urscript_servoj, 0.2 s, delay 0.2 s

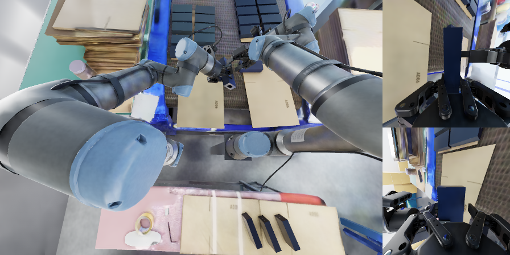R joints -85 -89 -121 -65 135 -7, 407 -179 337, -12 69 -71, 11 -70 -70, 87. L joints -108 -88 -133 -24 51 -37, 343 -160 326, 12 -70 -71, 12 -70 71, 35. Camera -57 19 911, 22 1 -98, 3 -100 0
servoj([-1.4886, -1.5475, -2.1130, -1.1350, 2.3551, -0.1298]) # right
rq_move(2) # right
servoj([-1.8799, -1.5330, -2.3243, -0.4248, 0.8957, -0.6497]) # left
rq_move(152) # left

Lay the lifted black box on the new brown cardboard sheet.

servoj([-1.4245, -1.5725, -2.1881, -0.9747, 2.3586, -0.0393]) # right
rq_move(0) # right
rq_move(255) # left
